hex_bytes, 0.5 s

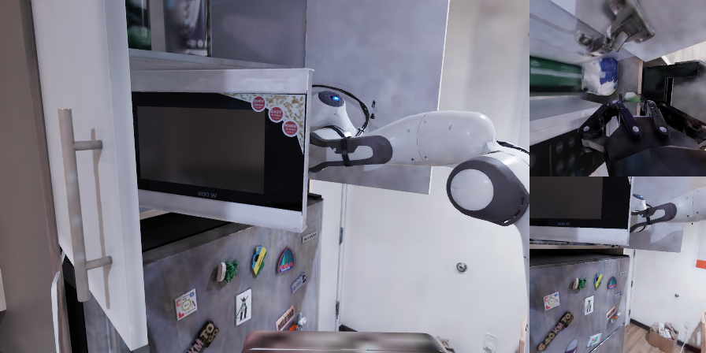R 56 228 1184, -32 67 66, 56 70 -44, 41. Camera 243, 0 20 98, 100 0 0

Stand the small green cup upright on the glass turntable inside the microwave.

8417605CB800800800FEC
